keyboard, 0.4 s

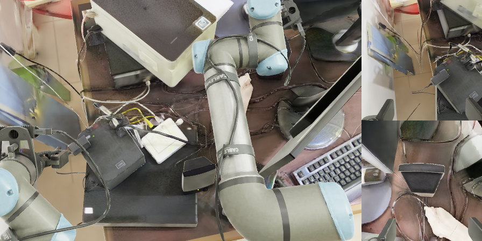R 253 1181 652, 23 96 19, 35 10 -93, 88. L -329 1017 277, -5 87 49, 100 3 4, 87. Camera 1462, 0 94 33, 100 0 0

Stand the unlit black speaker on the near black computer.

R> d12 f32 w15 e2
